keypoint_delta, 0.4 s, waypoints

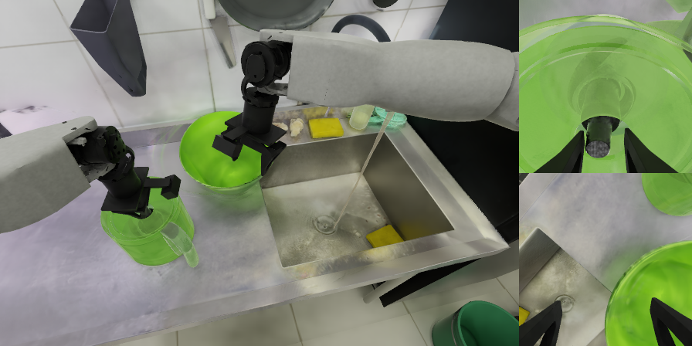R -16 420 354, -15 97 -21, -83 -1 56, 71. L -261 513 292, 1 100 0, 3 0 -100, 31. Base. Head -12 52. Camera 652, 1 79 61, 100 -1 0

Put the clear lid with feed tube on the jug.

R500500500504500497496500503 L500504501501500503501501494 E500500
